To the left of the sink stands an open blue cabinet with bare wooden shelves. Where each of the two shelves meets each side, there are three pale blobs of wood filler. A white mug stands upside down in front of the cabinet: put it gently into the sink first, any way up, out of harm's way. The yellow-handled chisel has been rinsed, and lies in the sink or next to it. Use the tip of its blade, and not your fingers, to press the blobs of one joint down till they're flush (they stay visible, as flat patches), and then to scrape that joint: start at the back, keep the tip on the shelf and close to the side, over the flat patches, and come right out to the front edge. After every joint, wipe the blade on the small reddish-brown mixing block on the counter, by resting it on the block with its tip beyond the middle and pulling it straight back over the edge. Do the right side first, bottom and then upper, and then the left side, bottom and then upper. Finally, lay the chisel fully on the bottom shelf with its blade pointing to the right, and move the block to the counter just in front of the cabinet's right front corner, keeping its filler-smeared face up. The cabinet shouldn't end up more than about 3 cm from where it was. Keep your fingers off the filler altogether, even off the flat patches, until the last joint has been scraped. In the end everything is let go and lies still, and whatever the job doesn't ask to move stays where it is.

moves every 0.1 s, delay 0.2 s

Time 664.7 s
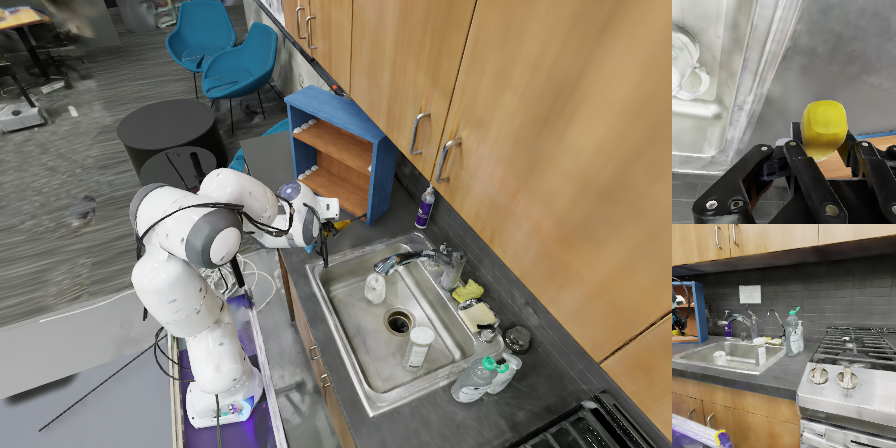C547 R500738463532587538433493574032e436619359

R482498470
R481498469
R480498468
R477495470500498497490
R473491473500497497490
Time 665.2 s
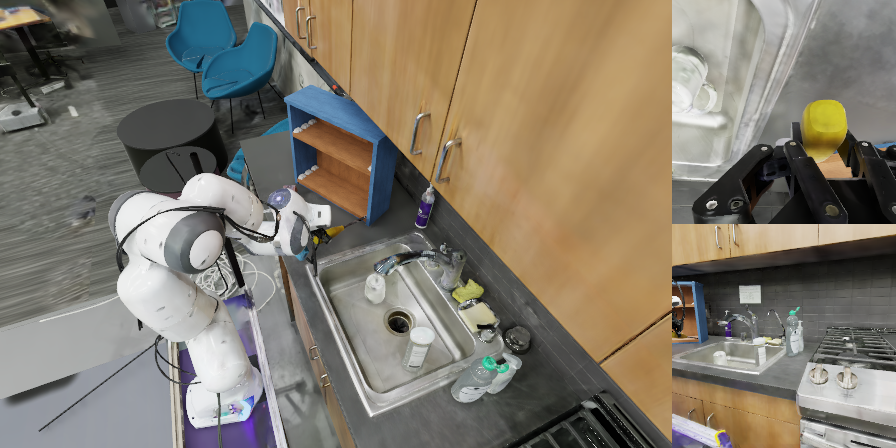C547 R494739456532587537433493574032e429618354

R466479486499494497490
R461469497498492497490
R459467506497491497490
R460468512497490497490
R466474513497490498490
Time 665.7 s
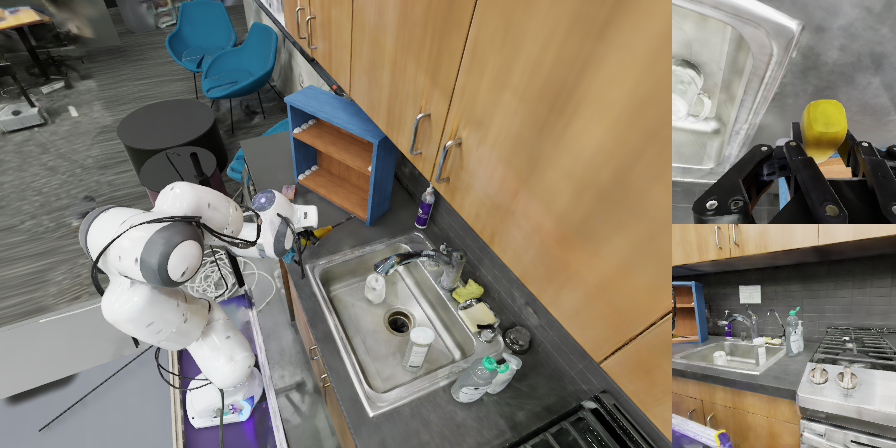C547 R482736453531587538430493571032e422618346

R468481518496490499490
R469488522496490499490
R467492527496489499490
R474496521496492500490
R473499523496491500490
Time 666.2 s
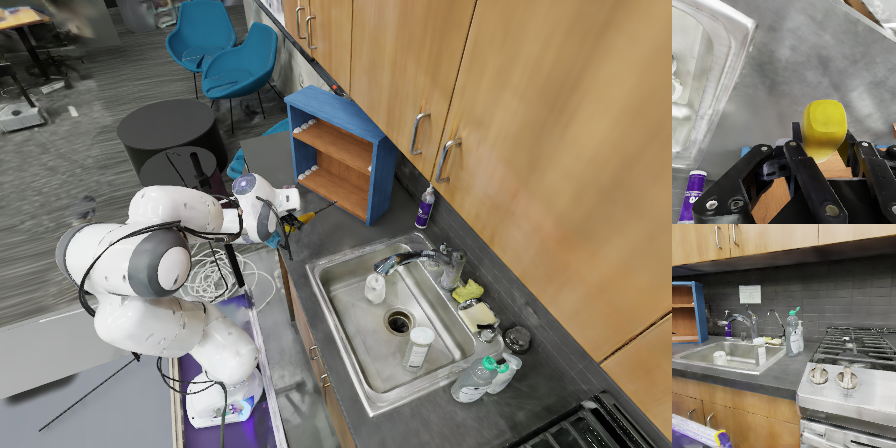C547 R469727461528587540422496563032e418619340

R472499526495491500490
R467499530495489500490
R474499524495491500490
R474499526496491500490
R472499527495490500490
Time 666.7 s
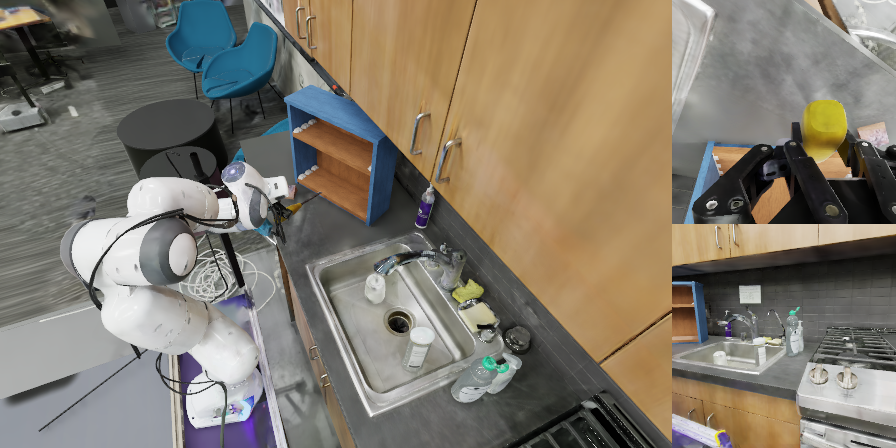C547 R458725471524588541417498555032e419618344

R468498531495489500490
R475499525495491499490
R475499526496491499490
R477499524496491499490
R477499523496492500490
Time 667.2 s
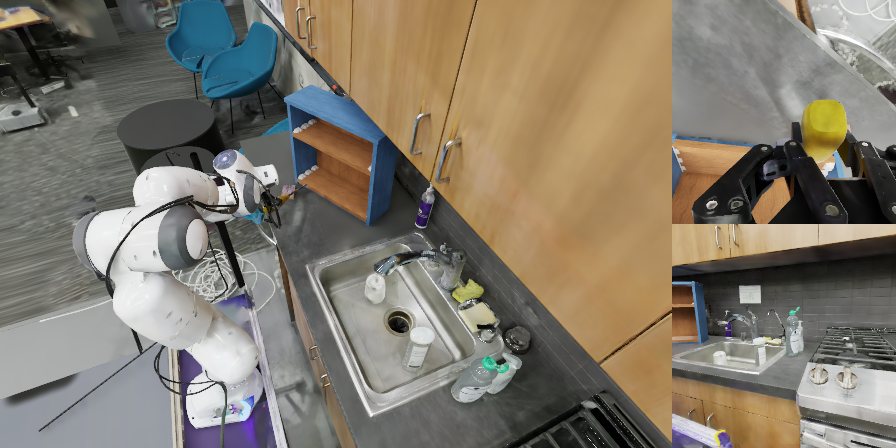C547 R447724480520589540412499547032e422618350

R480499521496493500490
R483500518496494500490
R487501513497495499490
R490504510497496499490
R492507507497497499490
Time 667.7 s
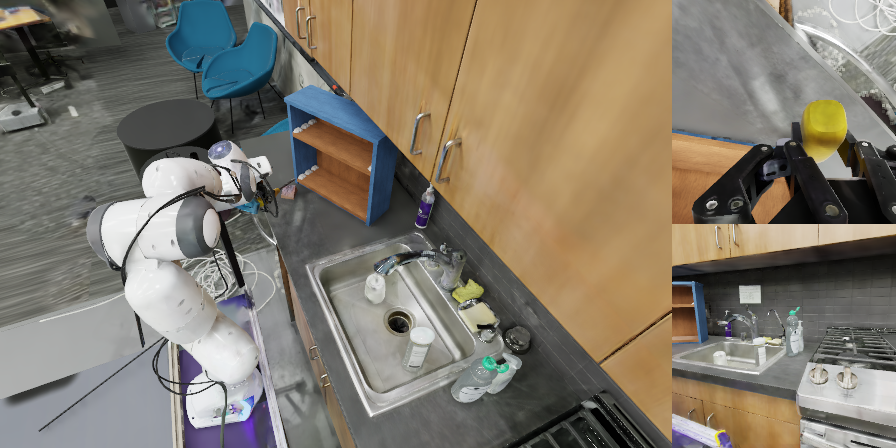C547 R439723489517590540408500539032e425619356

R493508505498498500490
R494508505
R495508505498498500490
R494508505
R495506504
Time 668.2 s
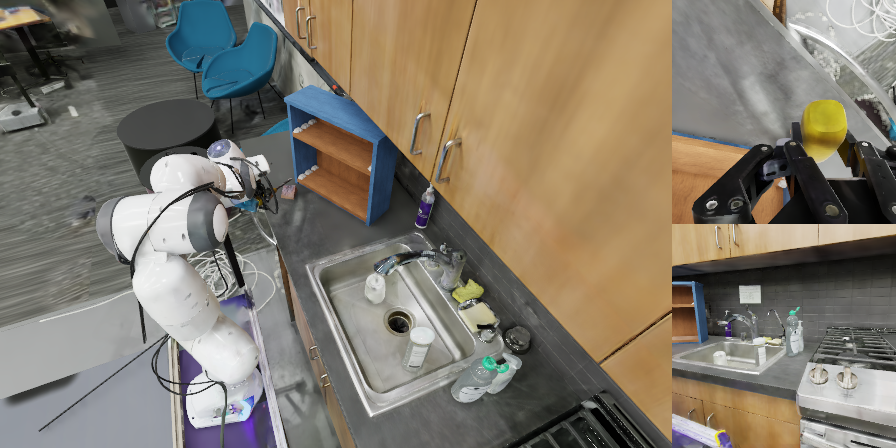C547 R437725490516591539407500537032e428619360

R496504503
R497501502
R498500501
hold
hold
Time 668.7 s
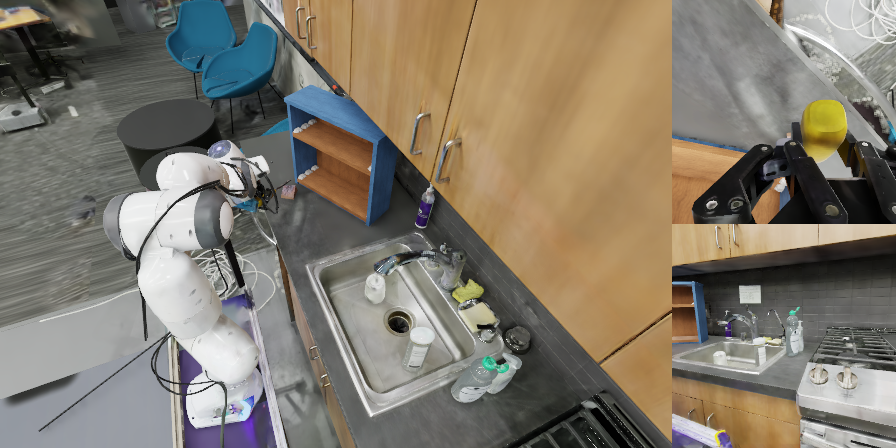C547 R436727492515591538407500536032e429619362

hold
hold
hold
hold
hold
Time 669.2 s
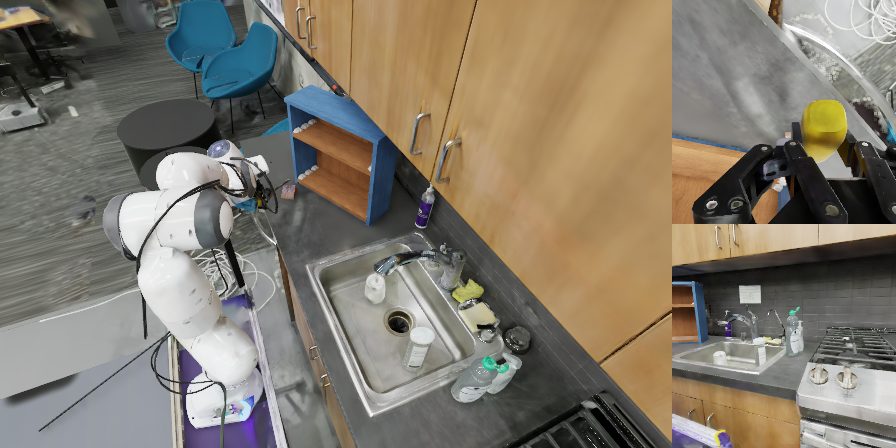C547 R436727492515591538407501535032e429619362

hold
hold
R500507500
R500514500
R500521500
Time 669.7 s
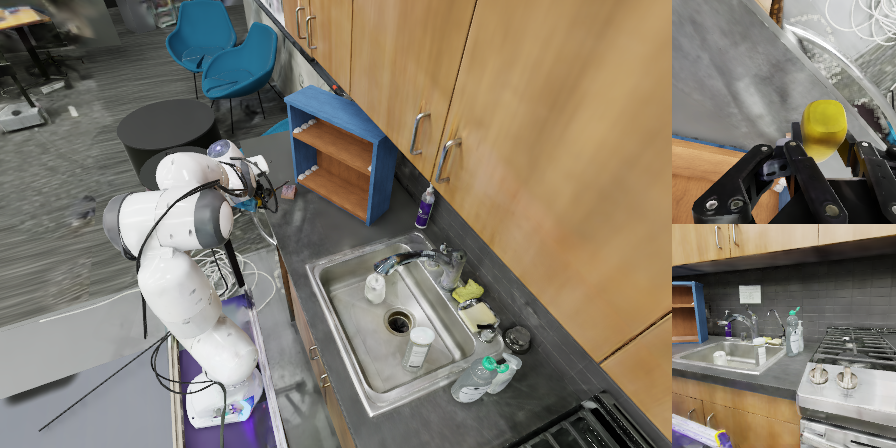C547 R436727492515591538406501535032e429620362

R499524500
R498523501
R497521502502501502490
R496519503502501502490
R496518503503501502490
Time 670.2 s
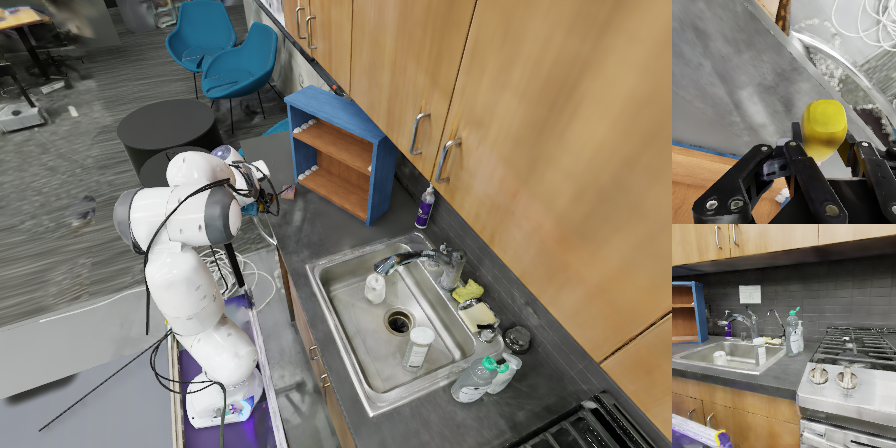C547 R437734491517592536407504535032e432620366

R495514501503500503490
R495511499502500503490
R495509493502500503490
R493509489502500502490
R492510483
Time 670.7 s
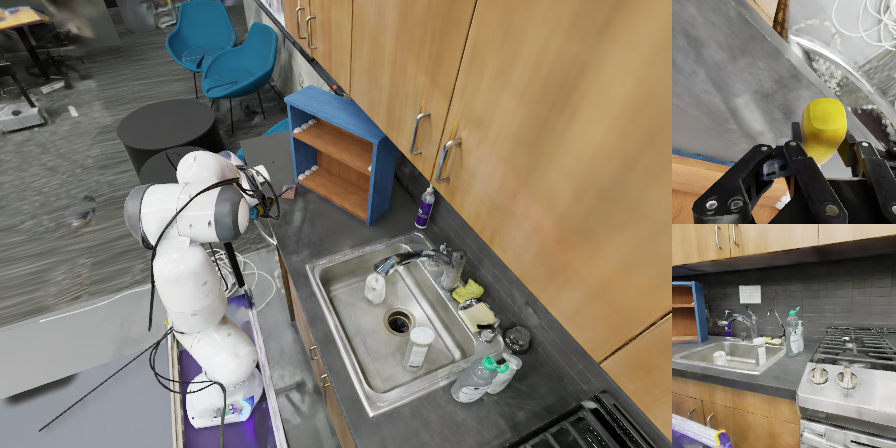C547 R436738491518592536407504536032e435621368

R491510479
R491509476
R491507474
R491505473
R490504472
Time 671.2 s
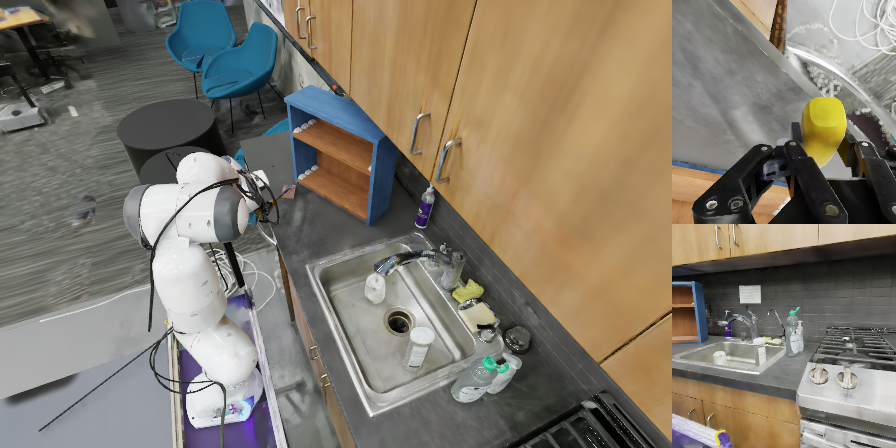C547 R435741488516592536407503535032e434621368

R489503471
R489501470
R489498468503501501490
R489496467503502501490
R496479467503504501490
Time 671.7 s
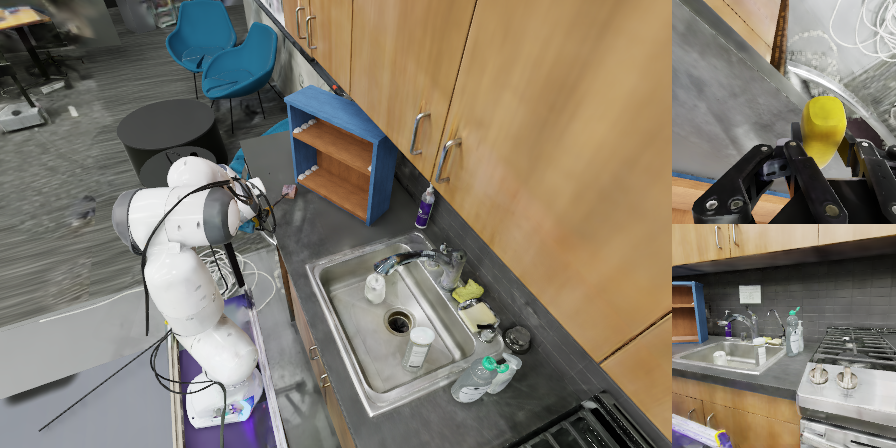C547 R432744480516592536407503535032e430620363

R504463468504505500490
R514446471505507499490
R522437471504509498490
R532433470504511499490
R539432469504512500490
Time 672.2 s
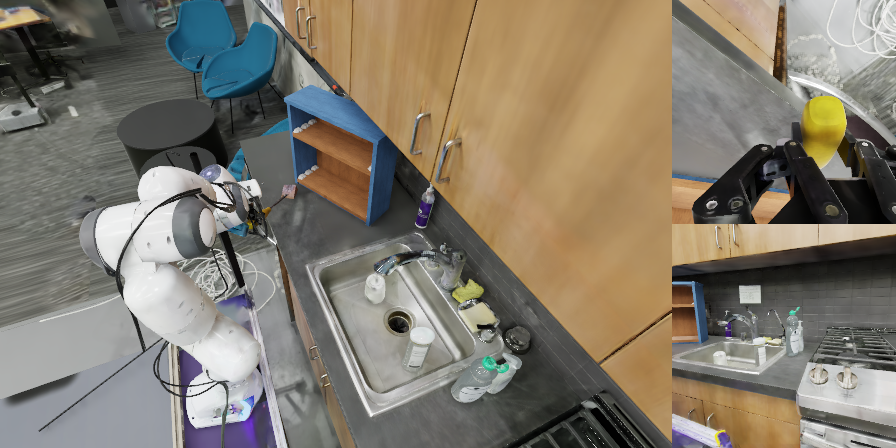C547 R432736474517592536409501541032e423619352

R545434468504512500490
R547437469504512501490
R546439470504512501490
R545439473504512502490
R545439475503512502490
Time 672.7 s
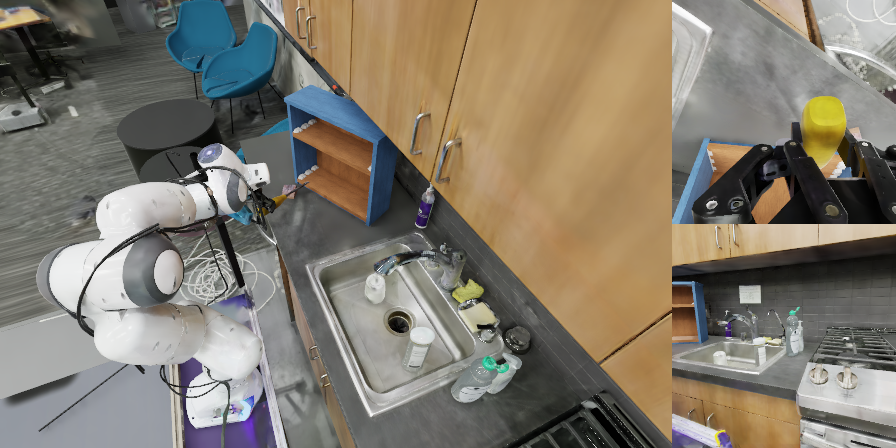C547 R448712466525590535417501556032e415620332

R546438477503512503490
R547439478503511503490
R547439479504511503490
R548444485504510503490
R548449490503510503490
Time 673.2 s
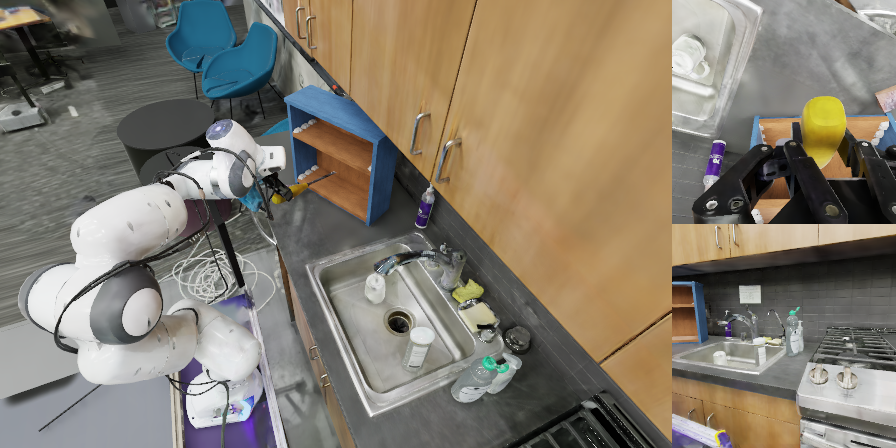C547 R466690457531589533428500569032e410623323

R542468504502506503490
R536484514501503503490
R526498519501500503490
R522505520500499503490
R521505520501498502490
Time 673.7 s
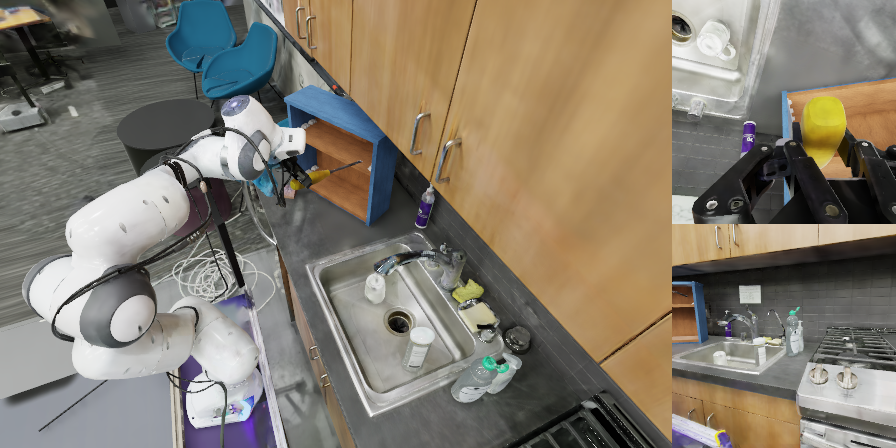C547 R482675454535588532436497577032e409623325

R520503518
R519501517502498501490
R517500514502498500490
R515500510503498500490
R514500506503498500490
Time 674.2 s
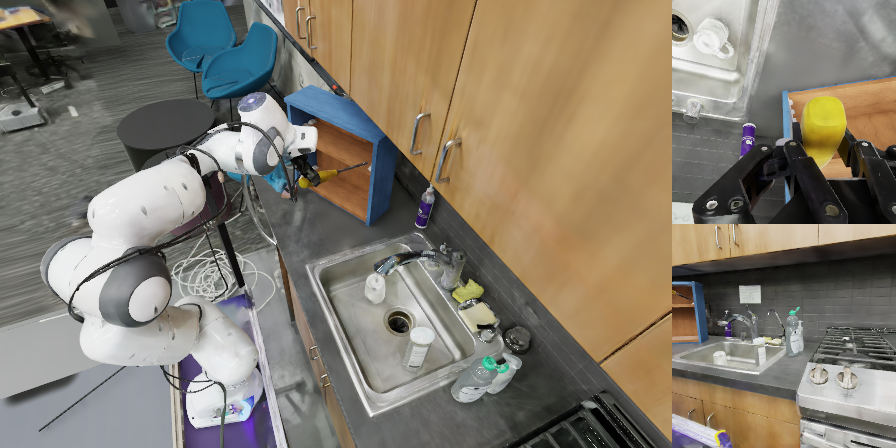C547 R488677459532590530437497578032e414620331

R513501502503498500490
R513501500503498500490
R512502501503498499490
R510502502503498499490
R507502502503498500490
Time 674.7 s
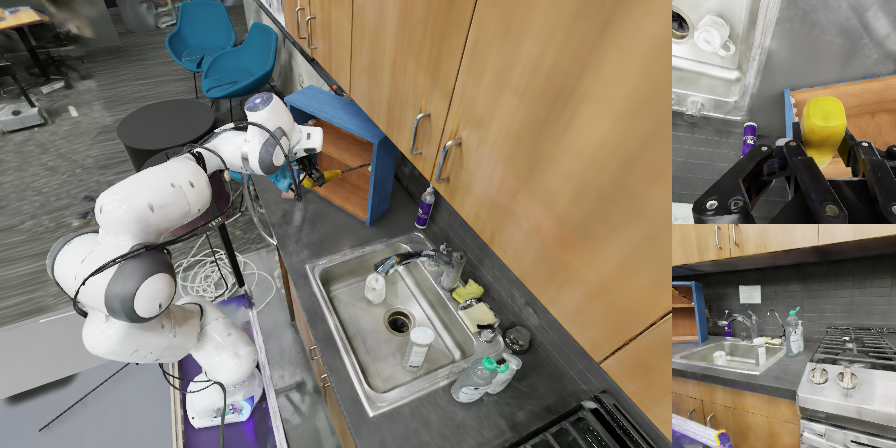C547 R490678459532590530437497578032e415620333

R506502502503498500490
R505502502503498500490
R505502503503498500490
R505502503503498500490
R504502502
R501502501
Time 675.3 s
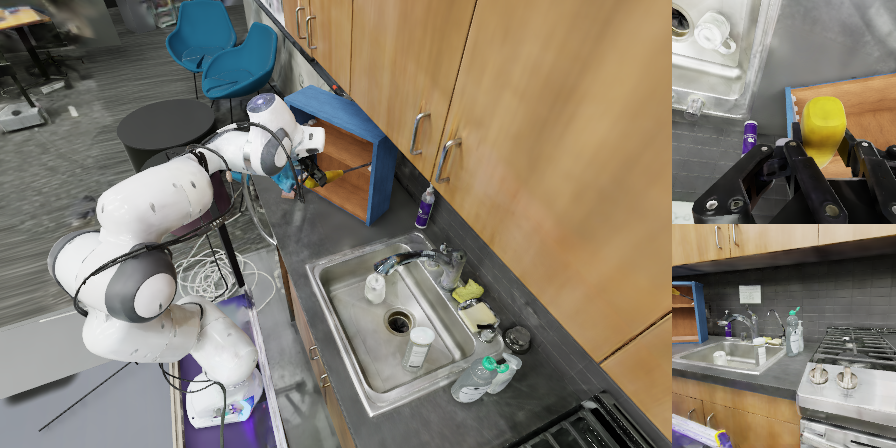C547 R492678459533590530437497577032e415620333

R498501501
R497501501
R497500500
R497500500
R497499500
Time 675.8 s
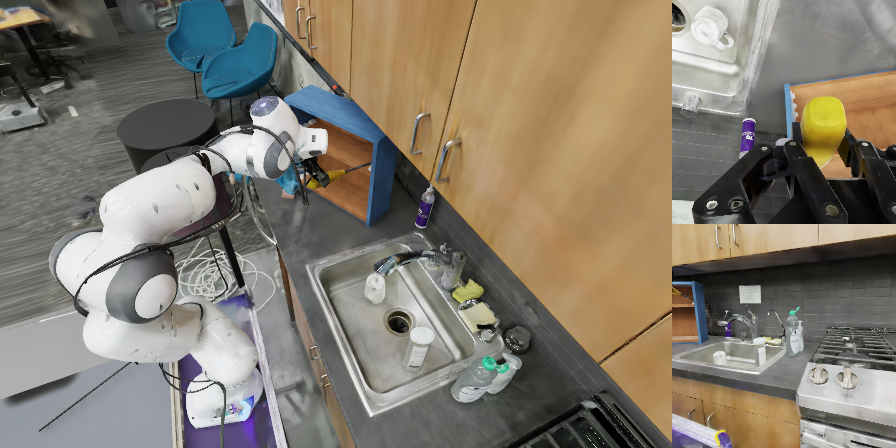C547 R493679460532589532436496577032e416620333

R498499500
hold
hold
hold
hold
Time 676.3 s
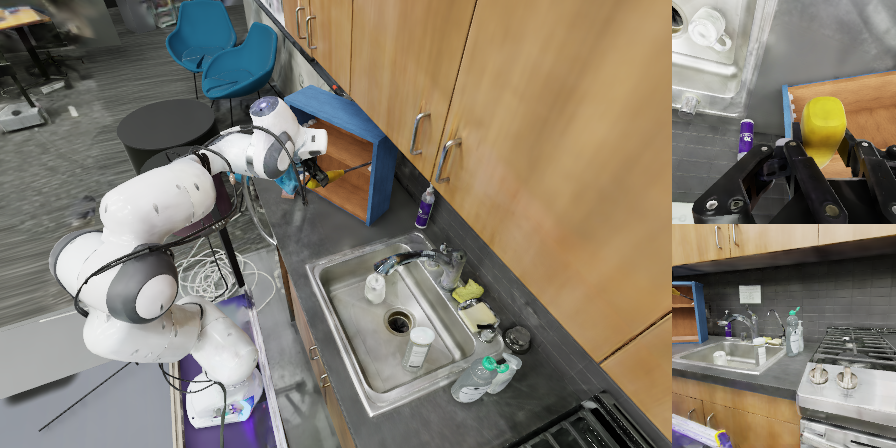C547 R493679460532589533436495576032e416620333

R498503499
R497506498
R496510498
R496512498
R497513499
R497513499
R498513500
R499513500
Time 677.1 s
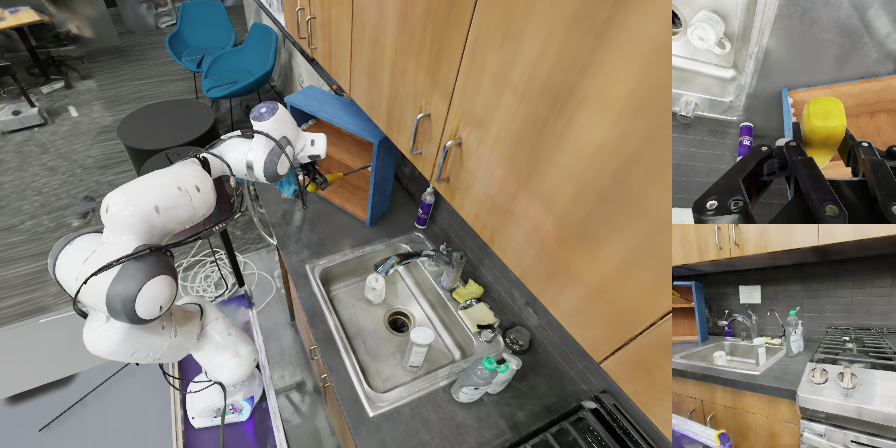C547 R492682459531589533435495576032e416620333

R499510500
R502508499
R504505498
R505504498
R508504499
